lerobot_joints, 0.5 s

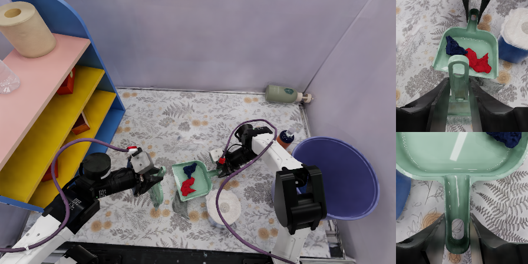R joints 12 118 83 -65 -52 -102, 321 -125 62, -27 74 -62, 94 33 -2, 26. L joints -28 61 47 -11 32 12, 254 77 225, 43 -82 -38, -88 -48 3, 20. Camera 48 -37 864, 49 0 -87, 2 -100 2
{"right_j1.pos": 11.9, "right_j2.pos": 118.3, "right_j3.pos": 83.4, "right_j4.pos": -65.2, "right_j5.pos": -51.6, "right_j6.pos": -101.8, "right_grip.pos": 31, "left_j1.pos": -27.6, "left_j2.pos": 61.4, "left_j3.pos": 47.1, "left_j4.pos": -11.2, "left_j5.pos": 31.7, "left_j6.pos": 12.0, "left_grip.pos": 24}

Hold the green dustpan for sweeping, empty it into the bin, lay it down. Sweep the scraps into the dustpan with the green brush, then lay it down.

{"right_j1.pos": 11.2, "right_j2.pos": 118.3, "right_j3.pos": 83.4, "right_j4.pos": -63.5, "right_j5.pos": -56.2, "right_j6.pos": -100.7, "right_grip.pos": 0, "left_j1.pos": -26.7, "left_j2.pos": 61.0, "left_j3.pos": 47.4, "left_j4.pos": -10.9, "left_j5.pos": 32.3, "left_j6.pos": 13.1, "left_grip.pos": 0}
